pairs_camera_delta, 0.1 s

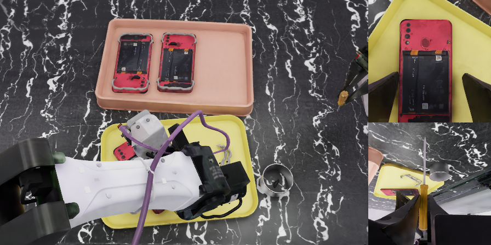R 295 -51 641, -20 55 81, 56 74 -37, 10. L -63 87 705, -47 -31 83, 80 -55 24, 90. Camera 710, 0 -44 -90

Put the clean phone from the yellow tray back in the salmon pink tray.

R: grip=-10 | L: position x=-7 y=+7 z=+18 rotation rx=+0.0 ry=-1.8 rz=+0.9 grip=+1
